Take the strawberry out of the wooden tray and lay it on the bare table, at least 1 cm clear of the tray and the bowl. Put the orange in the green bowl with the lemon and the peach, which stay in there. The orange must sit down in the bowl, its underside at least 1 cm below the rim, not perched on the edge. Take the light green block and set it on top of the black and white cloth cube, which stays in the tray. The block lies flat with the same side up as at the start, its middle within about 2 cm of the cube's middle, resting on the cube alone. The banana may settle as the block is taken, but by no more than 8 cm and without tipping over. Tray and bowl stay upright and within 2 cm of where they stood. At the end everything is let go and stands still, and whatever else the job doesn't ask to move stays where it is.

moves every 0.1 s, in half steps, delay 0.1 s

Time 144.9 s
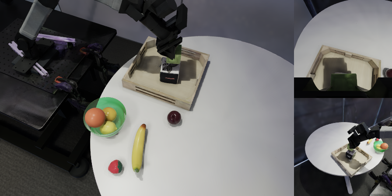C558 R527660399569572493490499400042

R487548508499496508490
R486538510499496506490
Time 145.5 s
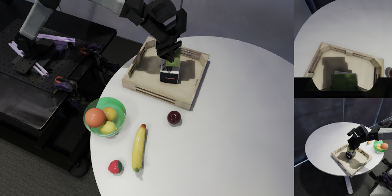C558 R526663399568573493491499400042

R489520508
R493514507
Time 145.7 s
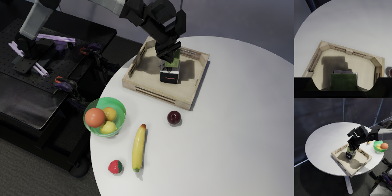C558 R525665399567574493491499400042

R497508506
R501502504
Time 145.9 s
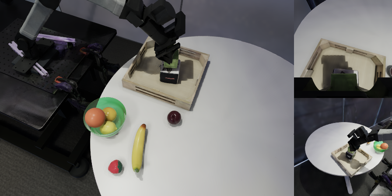C558 R525666400567574494492499400042

hold
hold
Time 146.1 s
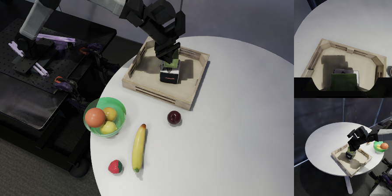C558 R525666400567574494492499400042

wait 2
R500502500500502500533
R500502500500502500533
